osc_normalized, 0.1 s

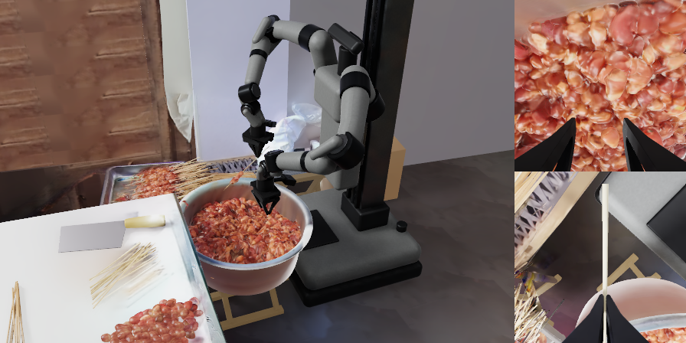R 228 -171 458, -1 0 -100, -66 75 1, 2. L 287 70 399, -1 0 -100, -14 99 0, 39. Camera 825 1505 1601, -28 -78 -56, -94 33 0

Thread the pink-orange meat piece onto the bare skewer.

[0.000, 0.000, 0.000, 0.000, 0.000, 0.000, 1.00, -0.003, 0.005, -0.014, -0.008, -0.005, -0.020, 0.10]
